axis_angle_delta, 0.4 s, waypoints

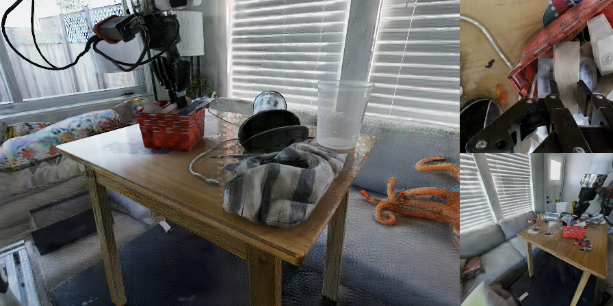R 410 79 104, 19 -1 -98, 8 100 0, 24. Camera 105 -426 218, 62 69 -38, 74 -67 -1

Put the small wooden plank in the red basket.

position: 0.2 0.2 -0.2; rotation: -0.38 0.70 -0.60 0.4; gripper: 0.0
